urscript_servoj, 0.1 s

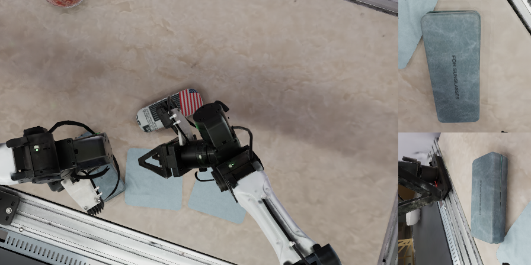R joints 47 110 73 -11 -53 30, 212 27 145, -31 83 -45, 44 -30 -85, 49. L joints -58 90 72 -71 0 72, 147 165 133, 0 -1 -100, -76 65 -1, 49. Camera 165 -94 1125, 13 4 -99, 31 -95 0
servoj([0.8286, 1.9129, 1.2659, -0.2004, -0.9177, 0.5185]) # right
rq_move(123) # right
servoj([-1.0095, 1.5722, 1.2643, -1.2415, 0.0031, 1.2642]) # left
rq_move(123) # left

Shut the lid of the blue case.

halt
